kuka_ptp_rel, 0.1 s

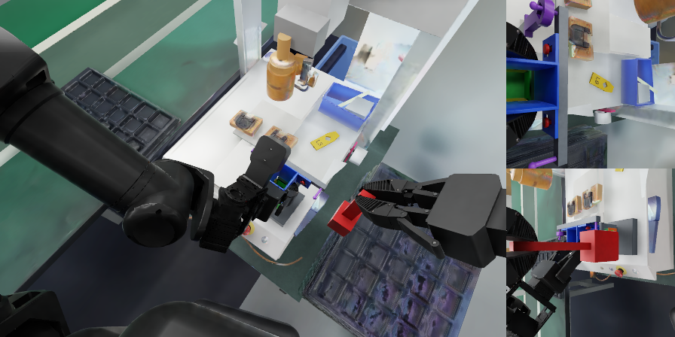R joints 61 -106 -110 -128 65 -73 -11, 324 -135 355, 27 63 -73, -92 39 -1, 10. L joints 48 154 44 -145 140 -24 53, 400 -9 171, 65 -29 -70, -38 -92 3, 50. Camera 160 -9 711, 42 12 -90, 26 -96 0

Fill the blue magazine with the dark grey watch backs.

R: GRIP(0.0)
L: PTP_REL {A1 -0.39, A2 -0.19, A3 0.39, A4 0.07, A5 0.80, A6 0.64, A7 -0.13}
L: GRIP(37.7)
